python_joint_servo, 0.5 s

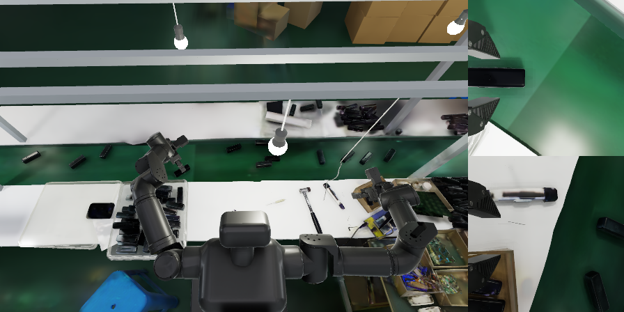R joints -41 -101 64 -85 -67 30 35, 385 -643 91, 38 11 -92, 33 -94 3, 52. L joints 70 154 24 -56 86 27 -44, 585 320 60, 8 -11 -99, -81 -58 0, 53. Camera -140 30 1341, 52 -1 -85, -2 -100 0
right.servo_j([-0.713, -1.761, 1.123, -1.489, -1.163, 0.516, 0.619])
right.gripper.move(0.052)
left.servo_j([1.226, 2.683, 0.424, -0.986, 1.500, 0.475, -0.773])
left.gripper.move(0.053)

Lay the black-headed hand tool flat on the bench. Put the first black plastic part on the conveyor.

right.servo_j([-0.784, -1.780, 1.183, -1.561, -1.149, 0.526, 0.627])
right.gripper.move(0.051)
left.gripper.move(0.054)
